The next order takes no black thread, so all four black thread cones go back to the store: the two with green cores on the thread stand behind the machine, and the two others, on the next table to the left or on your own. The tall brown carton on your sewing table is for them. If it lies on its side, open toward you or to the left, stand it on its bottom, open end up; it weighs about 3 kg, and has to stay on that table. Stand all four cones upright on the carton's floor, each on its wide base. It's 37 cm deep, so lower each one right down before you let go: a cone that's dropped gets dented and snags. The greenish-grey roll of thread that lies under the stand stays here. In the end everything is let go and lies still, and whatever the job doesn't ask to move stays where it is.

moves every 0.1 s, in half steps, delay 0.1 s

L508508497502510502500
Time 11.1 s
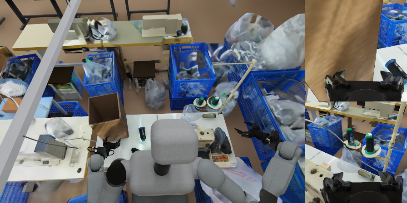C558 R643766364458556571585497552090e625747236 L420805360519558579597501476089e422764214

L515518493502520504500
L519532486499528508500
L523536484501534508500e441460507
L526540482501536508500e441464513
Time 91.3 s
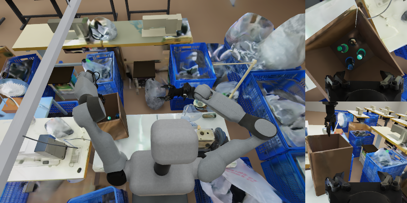C558 R504734414418545534530485594085e634698324 L395754407495600505408494539088e431645325

hold
hold
hold
hold
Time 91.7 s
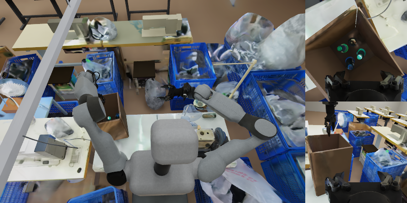C558 R504734414418545534530485594085e634698324 L395754407495600505408494539088e431645325

done
